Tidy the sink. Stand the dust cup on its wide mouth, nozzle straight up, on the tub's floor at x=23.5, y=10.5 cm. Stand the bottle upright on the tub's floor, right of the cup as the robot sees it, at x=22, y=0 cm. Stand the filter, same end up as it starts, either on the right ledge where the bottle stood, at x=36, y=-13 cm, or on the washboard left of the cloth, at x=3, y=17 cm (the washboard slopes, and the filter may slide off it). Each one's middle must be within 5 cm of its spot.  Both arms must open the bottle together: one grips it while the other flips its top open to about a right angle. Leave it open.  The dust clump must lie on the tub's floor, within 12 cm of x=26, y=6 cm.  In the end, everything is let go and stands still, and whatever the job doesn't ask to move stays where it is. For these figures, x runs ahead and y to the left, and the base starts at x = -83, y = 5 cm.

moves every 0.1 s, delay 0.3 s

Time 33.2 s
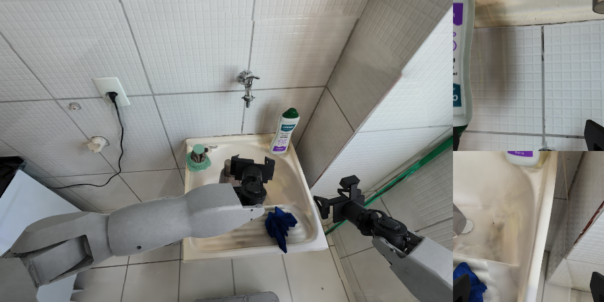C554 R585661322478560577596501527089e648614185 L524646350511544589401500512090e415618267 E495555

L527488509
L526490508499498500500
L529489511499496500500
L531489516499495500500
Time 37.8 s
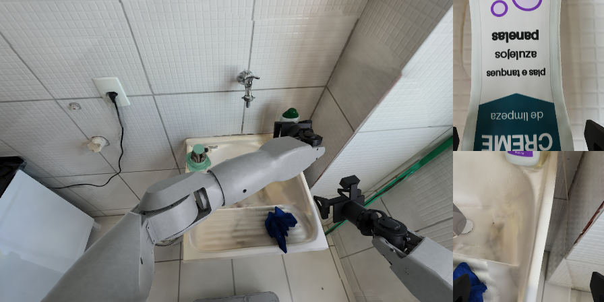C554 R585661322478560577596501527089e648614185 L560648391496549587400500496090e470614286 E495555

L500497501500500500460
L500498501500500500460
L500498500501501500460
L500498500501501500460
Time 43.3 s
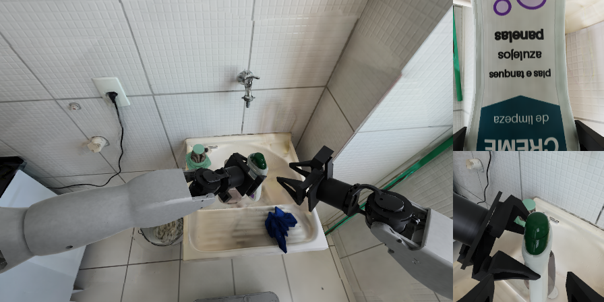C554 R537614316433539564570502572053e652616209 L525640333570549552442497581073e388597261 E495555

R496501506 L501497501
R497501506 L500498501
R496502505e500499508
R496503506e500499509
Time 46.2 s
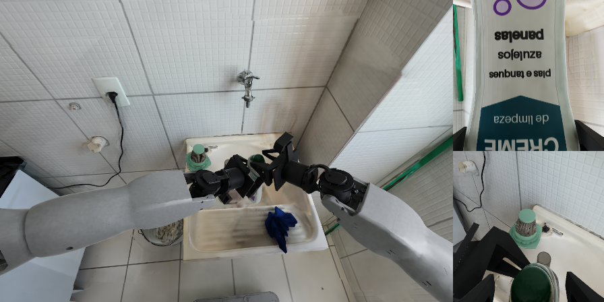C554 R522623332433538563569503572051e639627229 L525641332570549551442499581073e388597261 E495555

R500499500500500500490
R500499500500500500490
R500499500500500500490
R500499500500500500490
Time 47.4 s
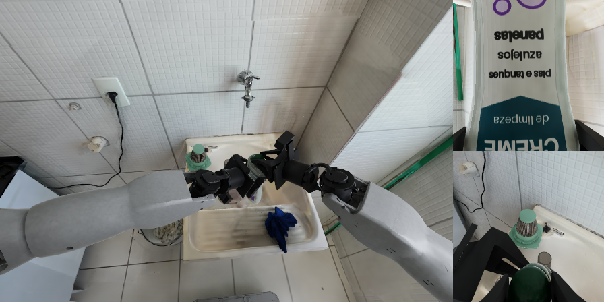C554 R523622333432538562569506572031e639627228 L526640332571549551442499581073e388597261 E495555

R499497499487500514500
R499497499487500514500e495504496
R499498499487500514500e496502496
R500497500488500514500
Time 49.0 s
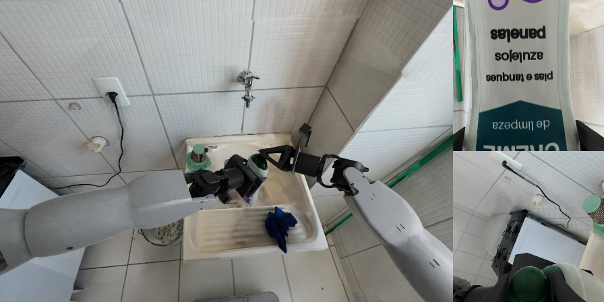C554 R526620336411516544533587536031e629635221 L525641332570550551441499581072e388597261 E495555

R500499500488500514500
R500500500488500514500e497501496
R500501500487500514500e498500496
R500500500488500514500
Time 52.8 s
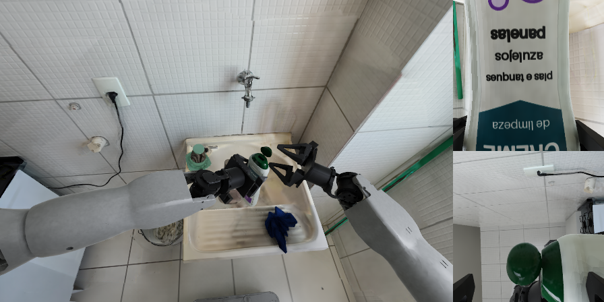C554 R535621333410491542488599494085e629636212 L525639332571548552441499581072e387597260 E495555

R500496505507501490500 L463504482500497500490
R499496506507501489500e512490512 L465503481500497499490
R498497507507501489500e513489513 L465502480500498498490
R500496506505501493500 L475503485
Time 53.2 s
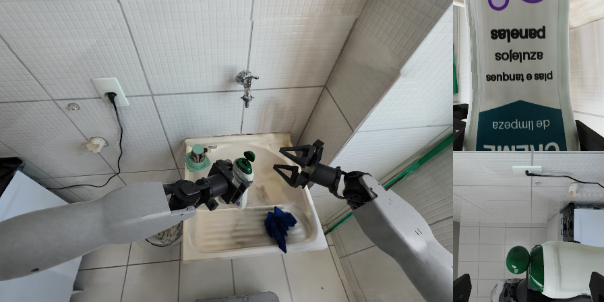C554 R536622332409499541500600502088e633633212 L512639327569545556438499578072e379593249 E495555

R501495508505501493500 L473504486499498500490
R499498507506501491500 L470502485501497499490
R498497507508501489500 L468500479501498498490
R499495506506501493500e510490510 L475504482
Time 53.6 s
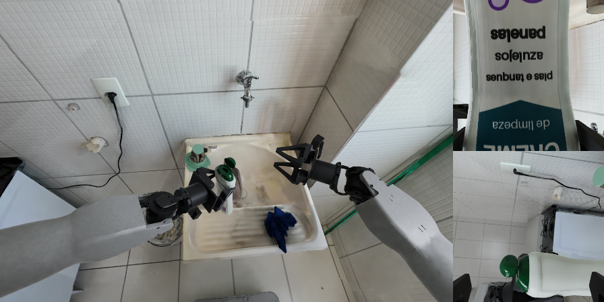C554 R536623332409508541513599510088e636630215 L499640323568544559434499575072e371587238 E495555

R500495506505501493500e512489511 L471505485499497500490
R500497507506501491500 L469501485500497498490
R499495508508502489500 L467500480500498497490
R499495506506502493500 L475504483
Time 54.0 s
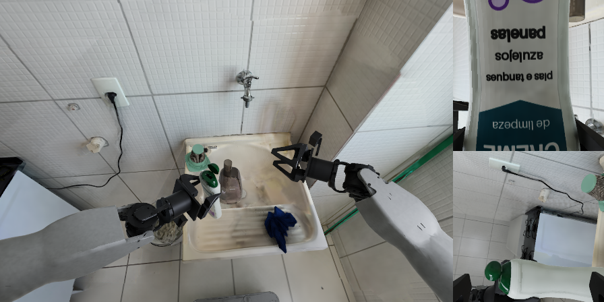C554 R534623333410515541524596517088e638629218 L488640318566541563432498573072e365582228 E495555

R498495505506501493500 L471505486500497500490
R499497507507501490500e507491512 L470502485501497499490
R498496507507501489500e507491514 L472501483500497498490
R499493509509501487500 L476503484
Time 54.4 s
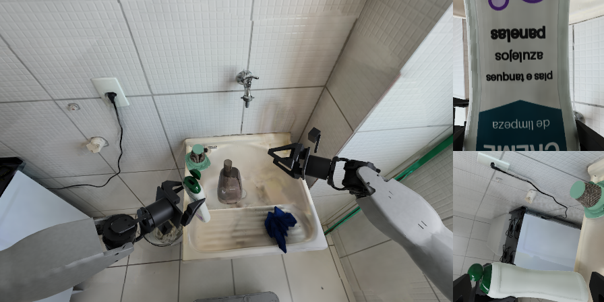C554 R533623334413523543535590524088e640627221 L477640314565539566429499570072e361575218 E495555

R498494510511501485500 L479503487499499500490
R496494508512500485500 L490501491
R496493509512500485500 L498501493
R496494509512501484500 L502502494
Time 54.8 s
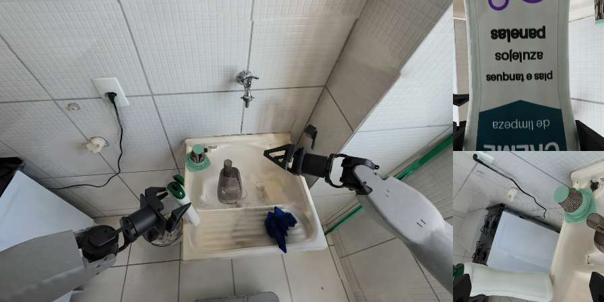C554 R532625335418533546550580533088e642625226 L467640310563536569426499568072e359570211 E495555

R496493509512501484500 L503501495
R494493508511500484500 L503501495
R494494509511500484500 L503502495
R484498513509500486500 L502501496
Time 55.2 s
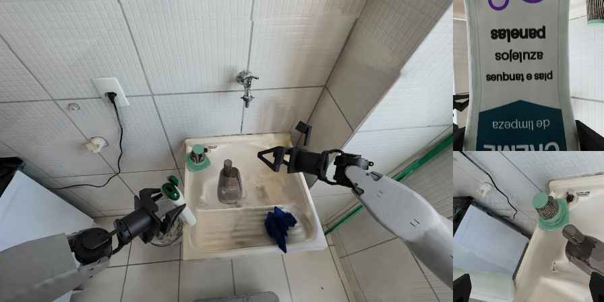C554 R530625337426544552567561543088e642624231 L465640309562536570426498567072e359568208 E495555

R476503515507501488500 L501500497
R467505516504500492500e475507535
R467508517501500494500e475505536
R471508520501501493500
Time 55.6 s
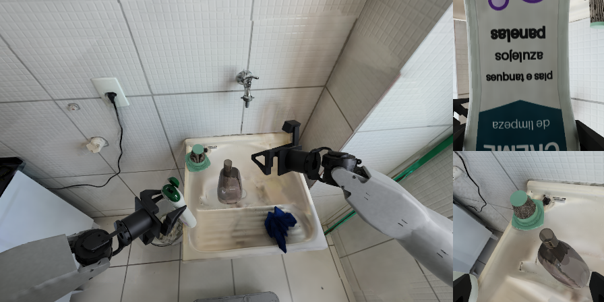C554 R526627339438553557578538550088e639624239 L465640308563536569426499568072e359568208 E495555

R472506523501502493500
R466507518501501495500
R464510515500500495500e472500533
R479504513500501497500e488491528
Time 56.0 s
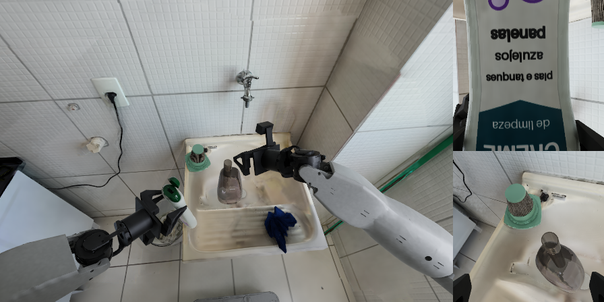C554 R514634344444560557582527550088e629628250 L466640308563536569427499568072e359568208 E495555

R481501517501501496500
R481503523502503494500
R470511520500502494500
R471506507e481495523
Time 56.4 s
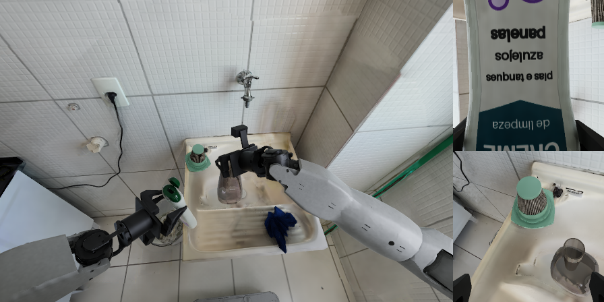C554 R502640345448566555583523552088e618630259 L466640308563536569427499568072e359568208 E495555

R478508510500500498500e487490523
R485510522502502496500
R485512531502504496500
R484506517
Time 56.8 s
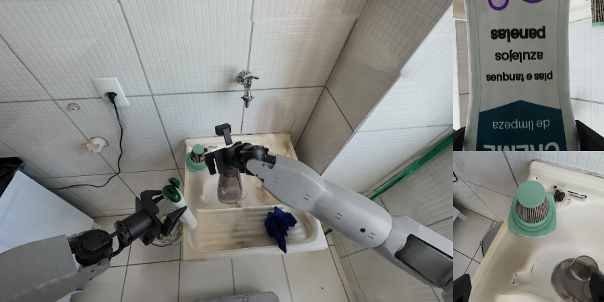C554 R492645349453570554584518551088e609631266 L466640308563536569427499568072e359568208 E495555

R484508508e491492514
R489509512e496490514
R497511518
R499504520502502500500
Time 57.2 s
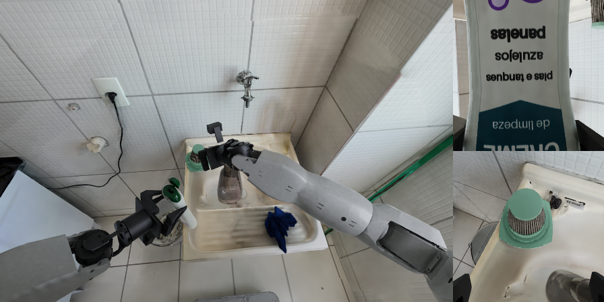C554 R487651356458572556586512549088e602630272 L466640308563536569427499568072e359568208 E495555

R496503513
R494502510
R494502507
R497501508e498492509
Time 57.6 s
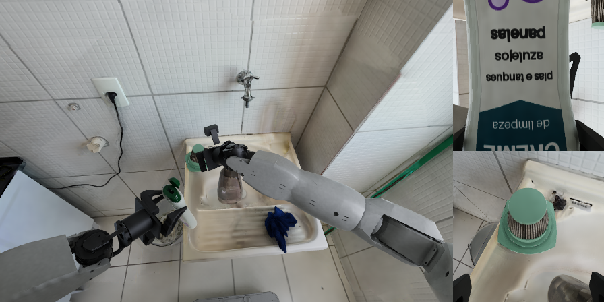C554 R484657359458572555586512550088e601628275 L466640308563536569427499568072e359568208 E495555

R498501509e500491510
R499500511
R500499511
R501498508
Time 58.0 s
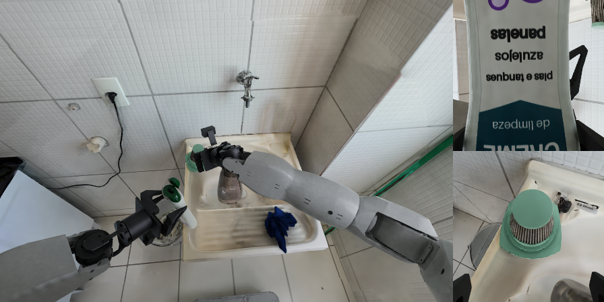C554 R481660359457572555586512550088e599627277 L466640308563536569427499568072e359568208 E495555

R501496506
R501495506
R501495506
R500495506
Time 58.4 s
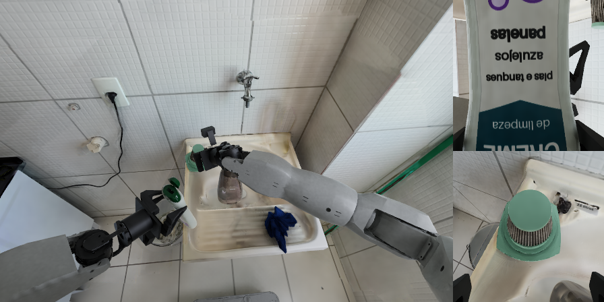C554 R481661361458572555586512550088e599626278 L466640308563536569427499568072e359568208 E495555

R501496504
R500497502
R500498501
hold
hold
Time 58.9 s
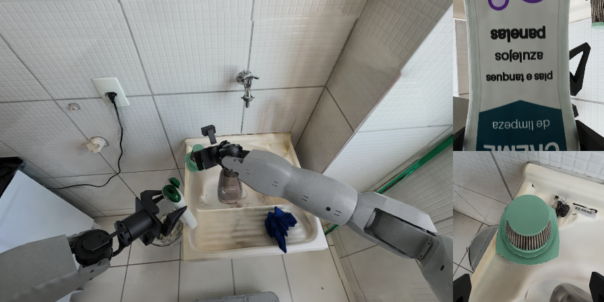C554 R482661362458571556586512549088e599626279 L466640308563536569427499568072e359568208 E495555

R498501503
R496504506
R491510512
R487515516499501500500
R484518518
R483518518
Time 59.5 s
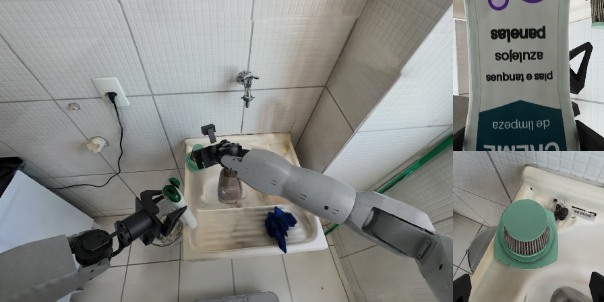C554 R481662365458571556586513549088e597626279 L466640308563536569427499568072e359568208 E495555

R485516516
R488516514
R490515512
R490514512
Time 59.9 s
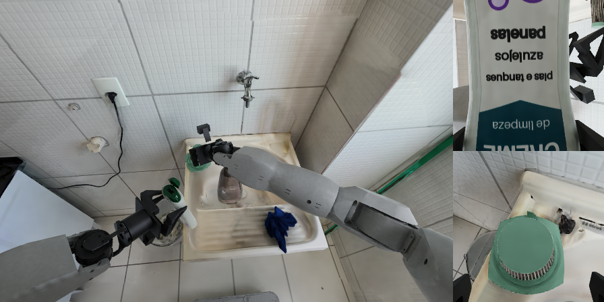C554 R475669372458571556587513548088e589626282 L466640308563536569427499568072e359568208 E495555

R492511509
R493508507
R495504504
R497503503
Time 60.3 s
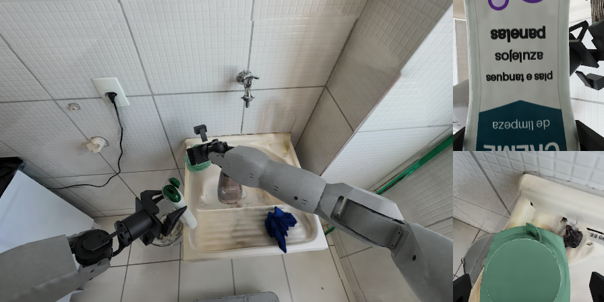C554 R472675377458572556587513548088e583625284 L466640308563536569427499568072e359568208 E495555

R498501501500500500494
R499500500500500500494
R500500499500500500488
R500500499500500500488
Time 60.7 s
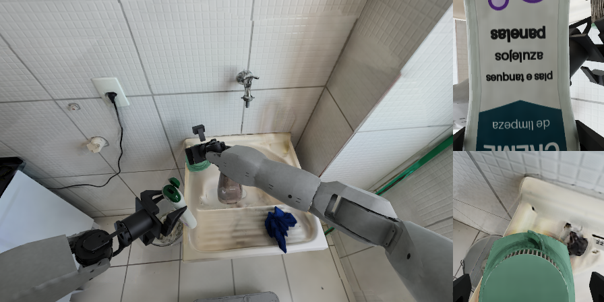C554 R470677378458571556587513548087e580625285 L466640308563536569427499568072e359568208 E495555

R500500499500500500488
R500500499500500500488
R500500499500500500488
R500499499500500500488
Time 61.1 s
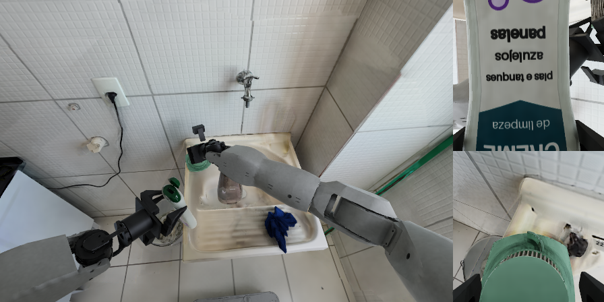C554 R470677379458571556587513548071e580625285 L466640308563536569427499568072e359568208 E495555

R500500500500500500488
R500499500500500500488
R500499500500500500494
R500499500500500500494
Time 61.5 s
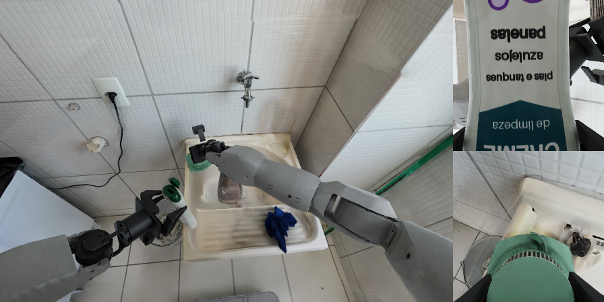C554 R470677379458571556587513548055e580625285 L466640308563536569427499568072e359568208 E495555

R500496500500500500494
R500492500500500500504
R500485500
R499477500
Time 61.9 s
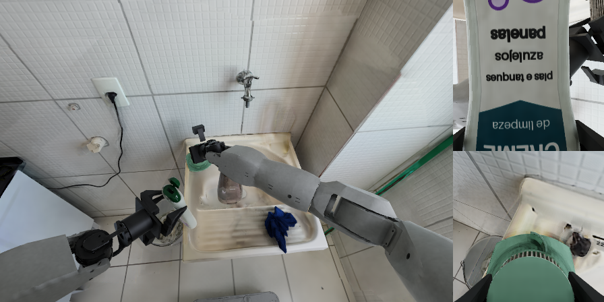C554 R470677379458571556587513548055e580625285 L466640308563536569427499568072e359568208 E495555

R499471501
R501469505
R501475505
R500482503
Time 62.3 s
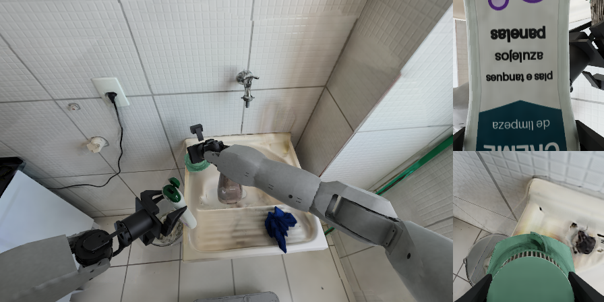C554 R469675377458572555586513549055e580625285 L466640308563536569427499568072e359568208 E495555

R500490501
R501495501
R501496502
R501496502
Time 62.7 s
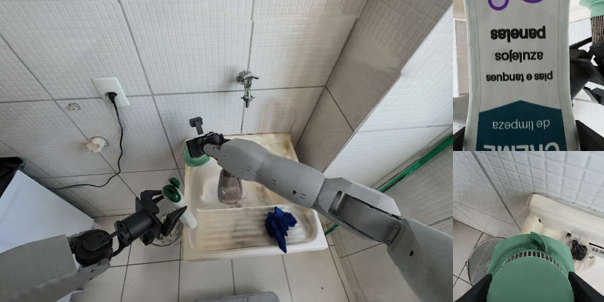C554 R469666378458571556586513549055e581623286 L466640308563536569427499568072e359568208 E495555

R501495502
R501496502
R500496502
R500497501
R500497501
R500498501
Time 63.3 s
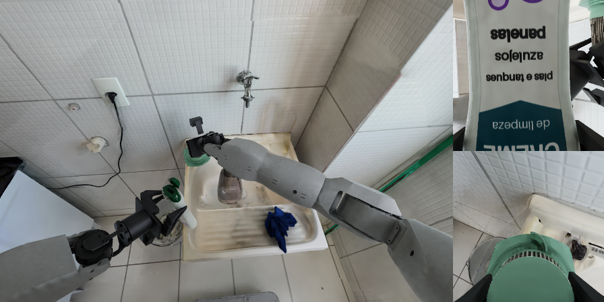C554 R469666378458571556586513549055e582623286 L466640308563536569427499568072e359568208 E495555

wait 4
R503492496
R506486491500501499500
R515474484500502499500
R522468479500503499500
R531469476499503499500
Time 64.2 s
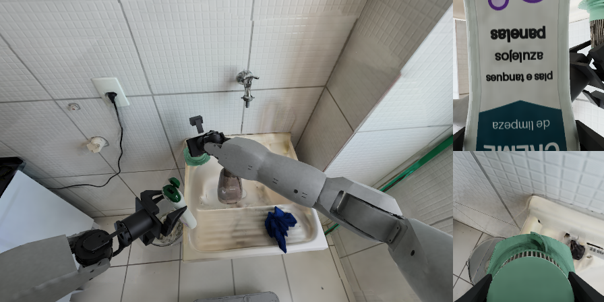C554 R470663377458571556587513548055e583623286 L466640308563536569427499568072e359568208 E495555

R538474477499504498500
R541485484499505498500
R540495490499504498500
R539501493499504498500e533493492
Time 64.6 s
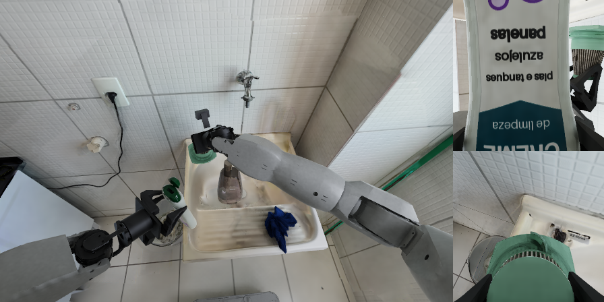C554 R479650371462572558589512544055e591624284 L466640308563536569427499568072e359568208 E495555

R527503495499503498500e525490498
R528501498500503498500
R531498499501504498500
R535499496500504499500
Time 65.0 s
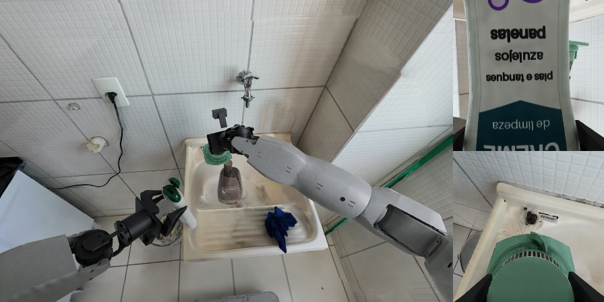C554 R492646367466573559591511539055e601624280 L466640308563536569427499568072e359568208 E495555

R530501498500504499500
R533506499499504498500
R535505499499504498500e526488494
R538503499499504498500e529486493
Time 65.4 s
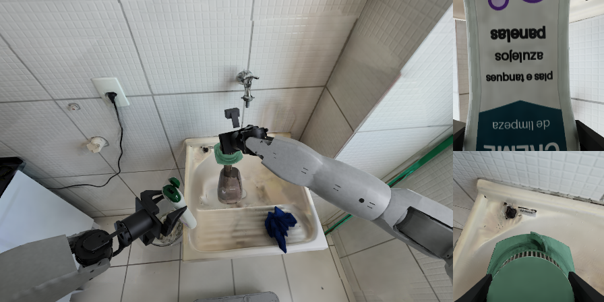C554 R502645367470573561593509535055e610621278 L466640308563536569427499568072e359568208 E495555

R530501501500503498500
R529503508501504498500
R529506511500504499500
R533509512499504498500
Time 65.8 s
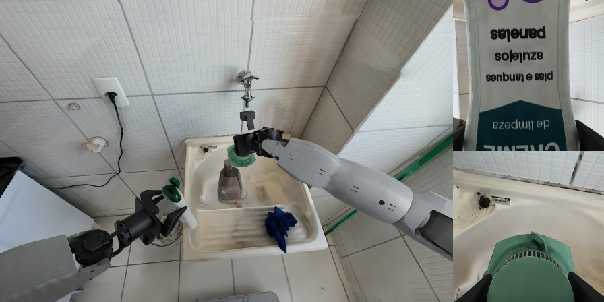C554 R517648367476575561595506530055e620618275 L466640308563536569427499568072e359568208 E495555

R526508508499503498500
R527510512500504498500
R527512516500504499500e510490500
R530513519500504499500e510490501
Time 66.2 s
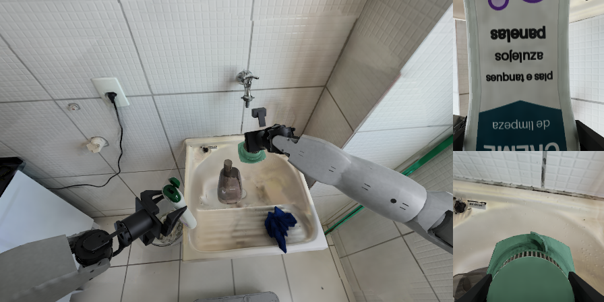C554 R525648370479575562596505526055e625615274 L466640308563536569427499568072e359568208 E495555

R524509514500503498500
R527507516500504498500
R527508518500504498500
R530509522500504498500
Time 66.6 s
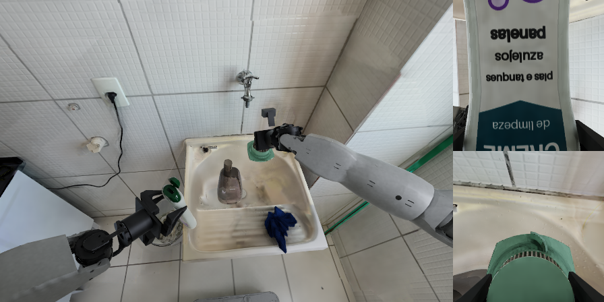C554 R535653375483576563597504522055e629613273 L466640308563536569427499568072e359568208 E495555

R524507516500503499500
R522511515500502499500
R524517517501502499500
R526521519500503498500
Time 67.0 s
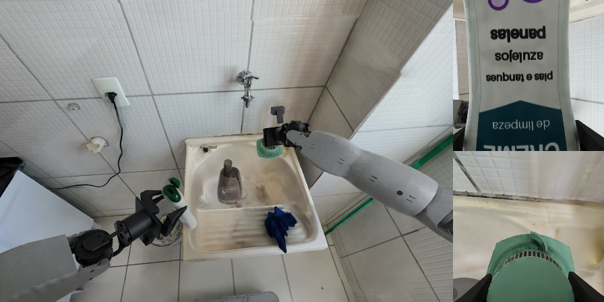C554 R545657382488577563599502517055e630611273 L466640308563536569427499568072e359568208 E495555

R522526515500503498500
R513526511
R507523507
R504520505
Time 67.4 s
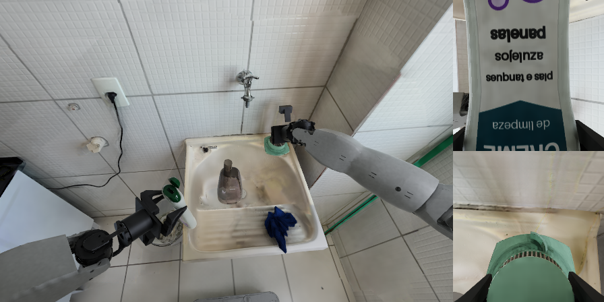C554 R556663390491576564599500513055e631611273 L466640308563536569427499568072e359568208 E495555

R502511503
R501510501
R500511501
R500512500
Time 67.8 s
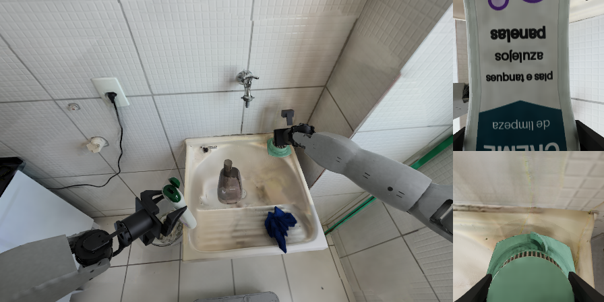C554 R560670393492576564599500512055e630611274 L466640308563536569427499568072e359568208 E495555

R500512499
R500509500
R500510499
R500511498
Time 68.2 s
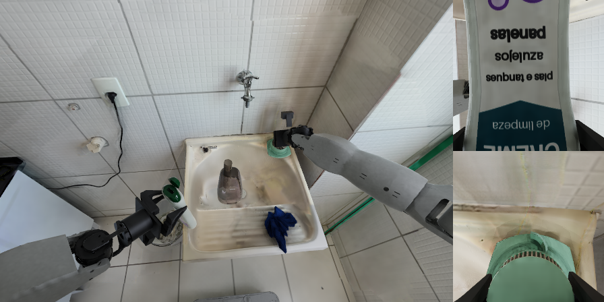C554 R561674394492576564599500512055e628612274 L466640308563536569427499568072e359568208 E495555

R499508498
R499506498
R499505498
R499504498
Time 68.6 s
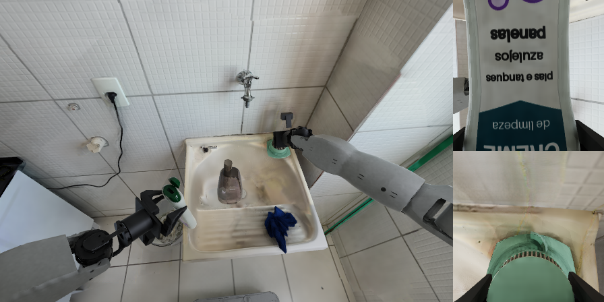C554 R561675395492576565599500512055e628613274 L466640308563536569427499568072e359568208 E495555

R499504497e497504496
R499504497499500500530e498504496
R499505496499500500530
R499502498499499500520
hold
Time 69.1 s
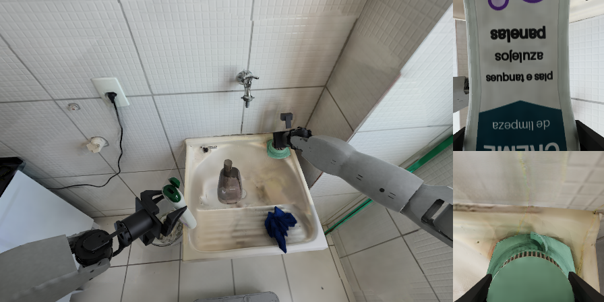C554 R561676395493576565599500512059e627613274 L466640308563536569427499568072e359568208 E495555

hold
hold
hold
hold
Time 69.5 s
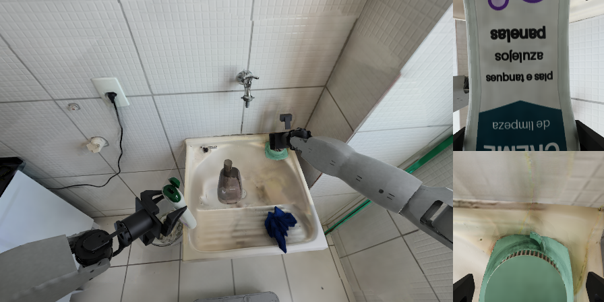C554 R560677394492576564599500513083e627614273 L466640308563536569427499568072e359568208 E495555

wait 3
R501496497
R501493495
R501486489
R502478486
R504472483501501500494
R504470482501500500494
R496473478500498500488
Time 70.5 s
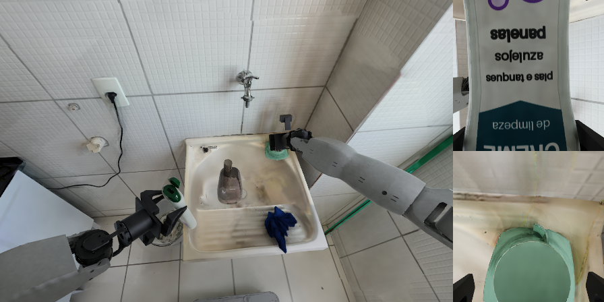C554 R559675391491577564599500513083e629613272 L466640308563536569427499568072e359568208 E495555

R490475477500497500488
R479480477500495500488
R472484478500493500488e500503496
R471487480499493501488e497504498
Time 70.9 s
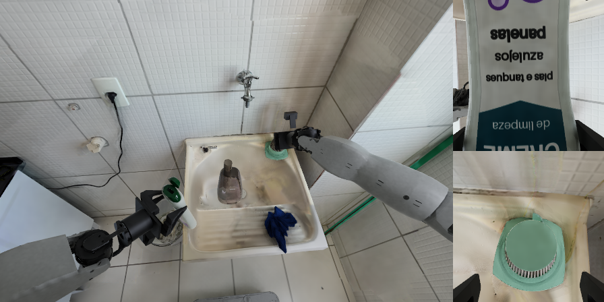C554 R560666385492576564599500513074e635611269 L466640308563536569427499568072e359568208 E495555

R468490481499494501491
R467491482500494500500
R464489482500493500500
R460491484500494501500
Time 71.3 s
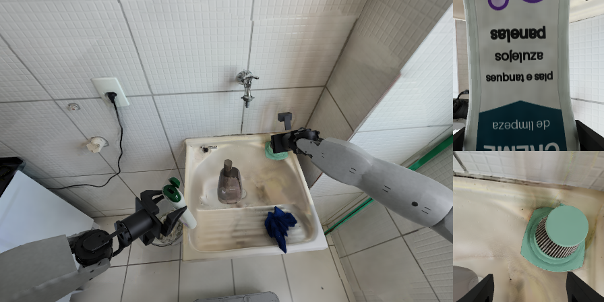C554 R551659376486577563598500522052e636611267 L466640308563536569427499568072e359568208 E495555

R460493489500497501500
R459492493500497501500
R456493494
R457494495
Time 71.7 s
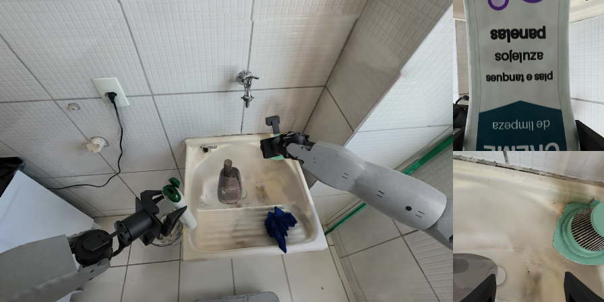C554 R540657370483577561596500528050e633613268 L466640308563536569427499568072e359568208 E495555

R456495497e472505517
R470497498e482499514
R472495501
R470494503
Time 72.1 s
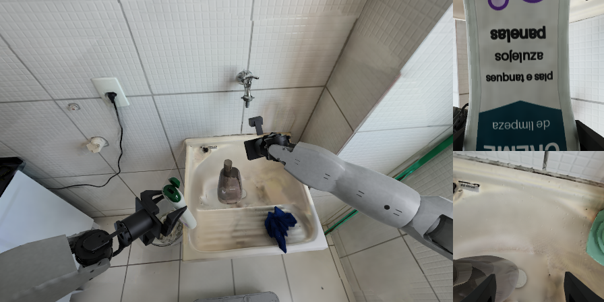C554 R526656367481577561595500530050e624618272 L466640308563536569427499568072e359568208 E495555

R462497502
R468496498
R469502500
R471508507
